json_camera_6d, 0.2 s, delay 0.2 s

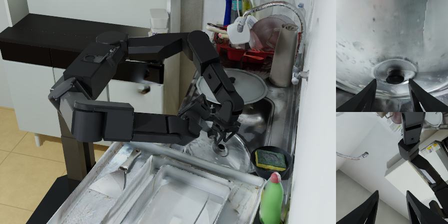R 103 -40 1569, 26 -63 73, -63 46 63, 43. L 214 116 1885, -24 86 45, 74 -15 66, 49. Base. Camera 1181, 0 -81 -58
{"right": {"position": [0.103, -0.040, 1.569], "rotation": [0.736, 0.618, 0.276, -0.625, 0.463, 0.628], "gripper": 0.043}, "left": {"position": [0.214, 0.116, 1.885], "rotation": [-0.634, -0.492, 0.597, 0.736, -0.147, 0.661], "gripper": 0.049}, "base": [0.000, 0.000, 0.000]}

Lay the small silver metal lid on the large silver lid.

{"right": {"position": [0.103, -0.041, 1.569], "rotation": [0.735, 0.619, 0.277, -0.625, 0.462, 0.629], "gripper": 0.044}, "left": {"position": [0.211, 0.131, 1.892], "rotation": [-0.639, -0.496, 0.588, 0.728, -0.144, 0.670], "gripper": 0.050}, "base": [0.000, 0.000, 0.000]}
